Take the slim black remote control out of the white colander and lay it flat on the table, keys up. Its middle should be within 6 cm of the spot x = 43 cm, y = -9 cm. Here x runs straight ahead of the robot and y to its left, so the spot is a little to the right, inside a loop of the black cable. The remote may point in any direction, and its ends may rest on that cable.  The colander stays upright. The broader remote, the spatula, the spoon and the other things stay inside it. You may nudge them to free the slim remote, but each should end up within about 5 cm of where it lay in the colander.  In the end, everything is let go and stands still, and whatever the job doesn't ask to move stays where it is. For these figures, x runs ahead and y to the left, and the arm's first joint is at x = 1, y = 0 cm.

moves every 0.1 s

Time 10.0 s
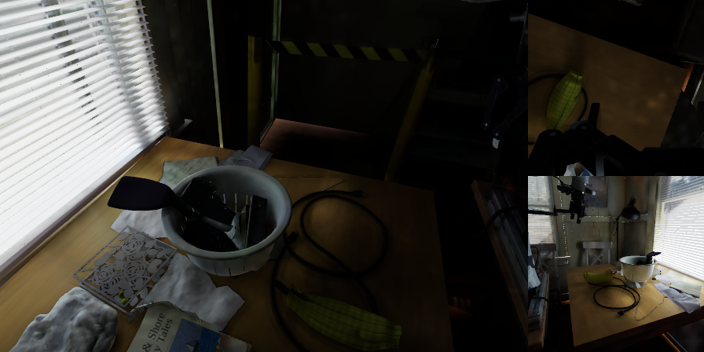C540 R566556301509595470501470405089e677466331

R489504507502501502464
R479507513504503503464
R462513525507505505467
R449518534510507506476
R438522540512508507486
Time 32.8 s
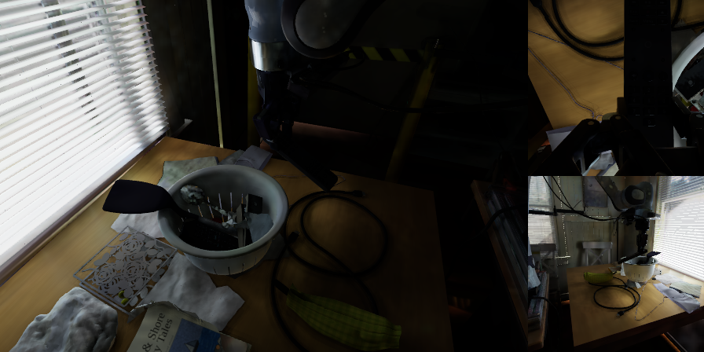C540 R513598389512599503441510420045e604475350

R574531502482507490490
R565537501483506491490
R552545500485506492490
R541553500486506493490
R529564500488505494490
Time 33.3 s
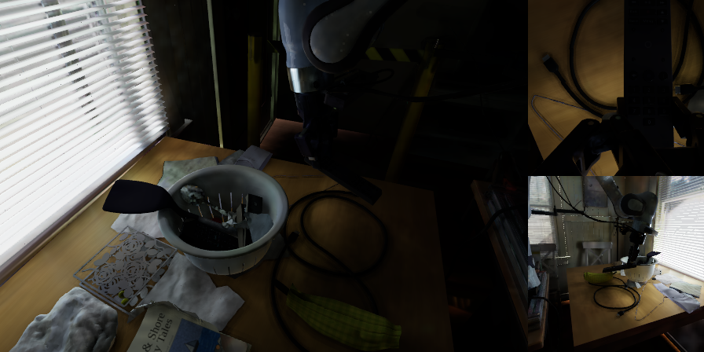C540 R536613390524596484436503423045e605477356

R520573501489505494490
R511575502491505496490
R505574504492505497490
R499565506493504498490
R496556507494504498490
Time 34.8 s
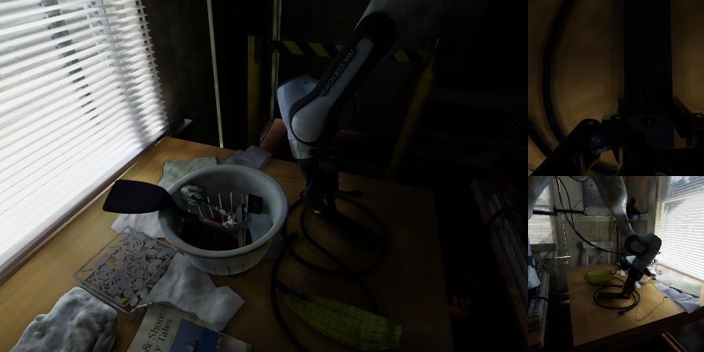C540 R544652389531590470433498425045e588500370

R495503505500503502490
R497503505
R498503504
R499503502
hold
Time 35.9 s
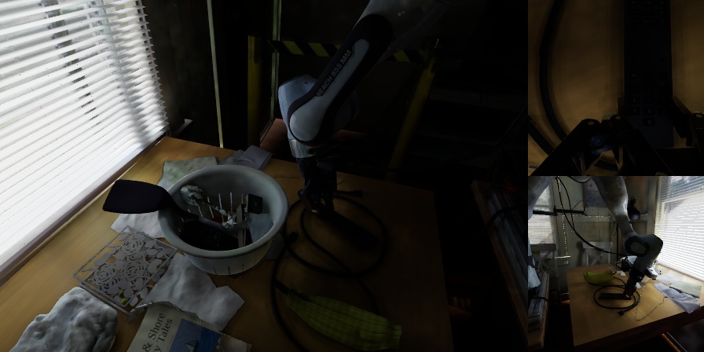C540 R542653391529591469432497427048e587501370

R501499500500500499522
R501498500500500499515
R499490503500500499507
R496481506
R495468507
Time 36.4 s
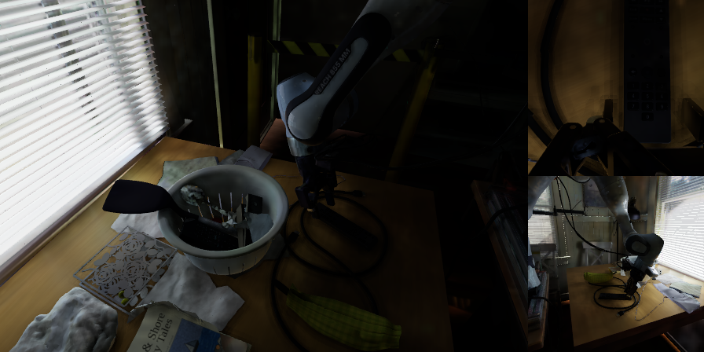C540 R541652392529591469432497427067e588500369

R495458506
R498449503
R501444501
R504448499
R507453497
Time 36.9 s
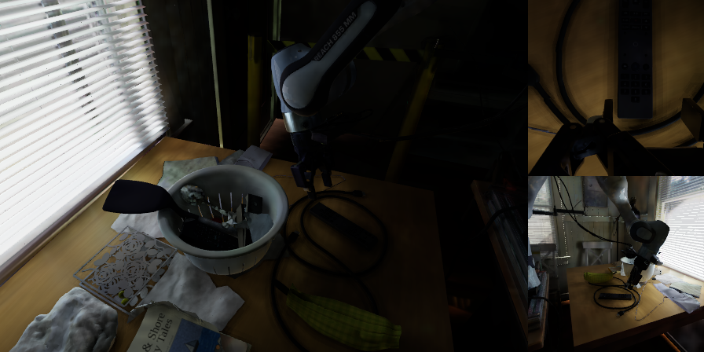C540 R538636394529590469432497427067e591494367

R510463496
R512472495
R512482495
R512489495
R511493496
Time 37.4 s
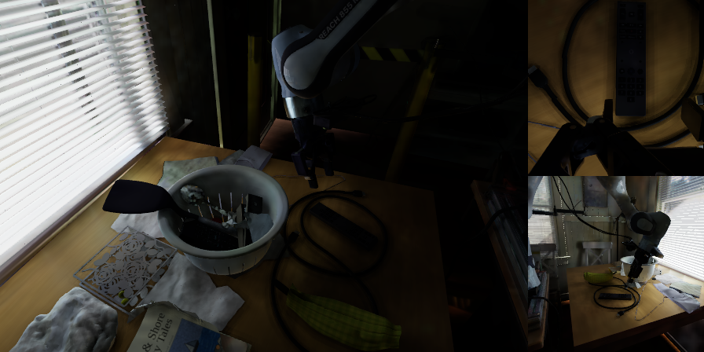C540 R538629394529590469432496426067e594489365

R511495496
R510495497
R509494497
R508494497
R506495498
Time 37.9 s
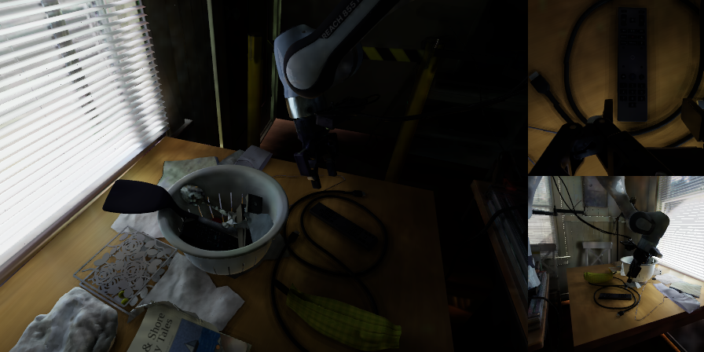C540 R540628393529590468432497427067e595488365

R504497499
R502499501
hold
R499502502
R499502502
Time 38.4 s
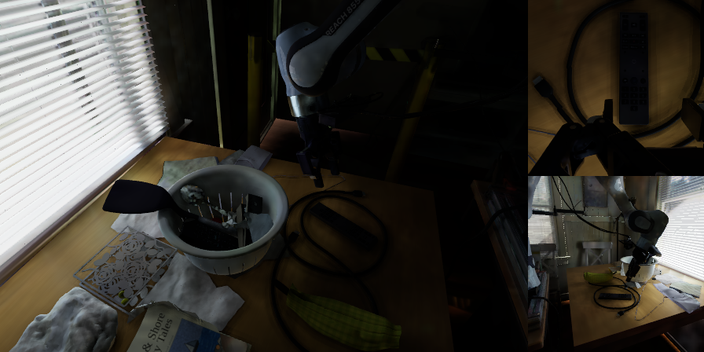C540 R541627393530590469432498427067e596487364

R498502501
R498502501
R498502501
R498502501
R498502501
R498502501
R498502501
R498502501
R498502501
R498502501
R498502501
R498502501
R498501501
R498501501
hold
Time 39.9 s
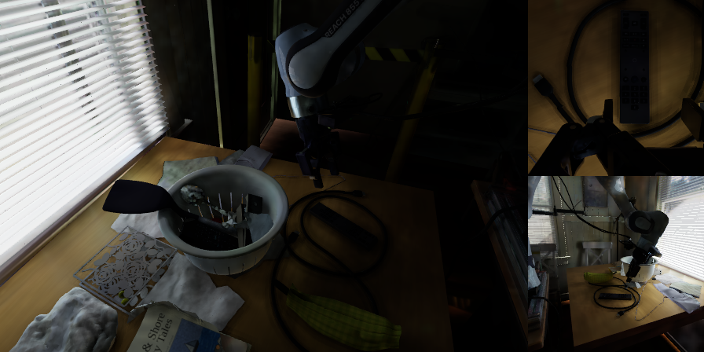C540 R541628393530590469432498427067e596487364

hold
hold
hold
hold
hold
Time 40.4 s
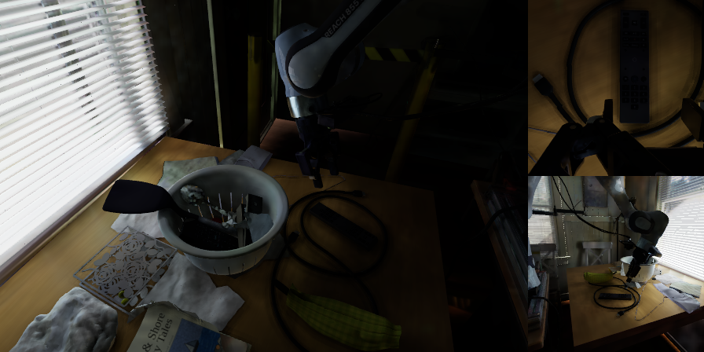C540 R541628393530590469432498427067e596487364

done
